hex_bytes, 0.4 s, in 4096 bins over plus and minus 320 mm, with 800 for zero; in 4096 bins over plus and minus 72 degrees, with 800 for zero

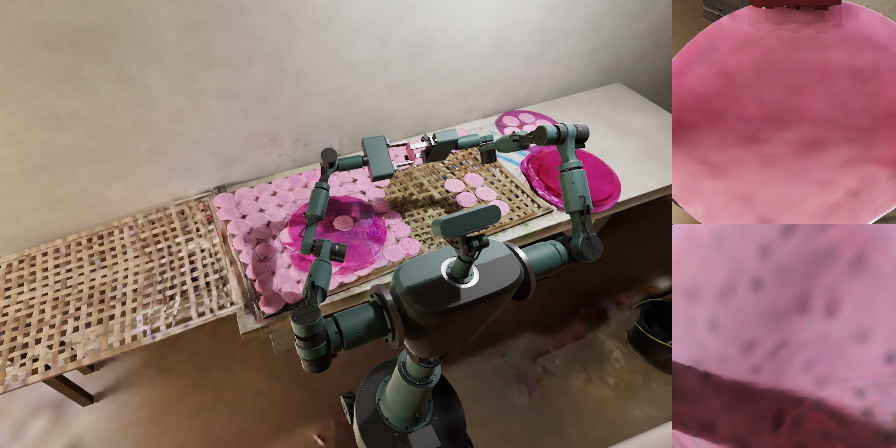R 260 870 1074, -97 4 -22, -4 92 38, 66. L 247 873 1072, 98 -4 21, -21 -38 90, 66. Camera 1182, 0 76 65, 100 0 0

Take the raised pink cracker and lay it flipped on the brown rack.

80080380080080080043D8008008008017FC80D07A
